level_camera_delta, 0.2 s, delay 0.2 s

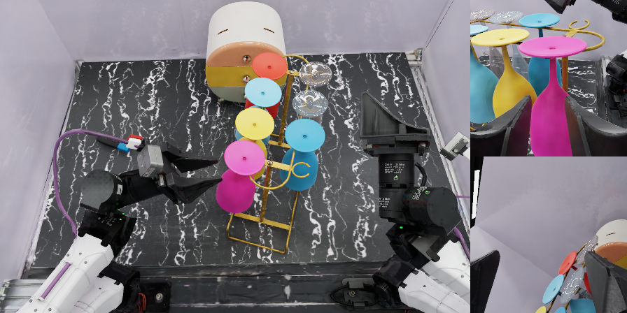R 226 538 417, 3 -44 90, 40 83 39, 91. L -61 639 348, 95 -22 23, 25 4 -97, 36. Camera 951, -3 86 51, 100 3 0

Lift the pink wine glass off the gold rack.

R500500500500500500501 L529498509496497502500
